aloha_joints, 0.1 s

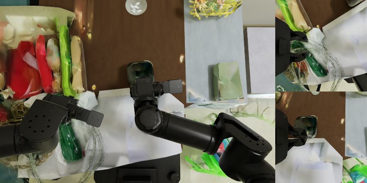R joints -40 -14 79 -92 -135 -68 -69, 408 -20 68, 19 2 -98, -98 -10 -19, 5. L joints -71 56 -114 -126 -15 62 -64, 298 272 102, -5 20 -98, -94 32 11, 39. Camera 301 -1 852, 11 0 -99, 0 -100 0
[-1.244, 0.977, -1.998, -2.200, -0.266, 1.079, -1.118, 0.42, -0.695, -0.248, 1.375, -1.603, -2.352, -1.180, -1.206, 0.06]

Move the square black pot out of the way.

[-1.257, 0.984, -2.001, -2.216, -0.270, 1.085, -1.133, 0.00, -0.704, -0.251, 1.378, -1.616, -2.342, -1.187, -1.209, 0.00]
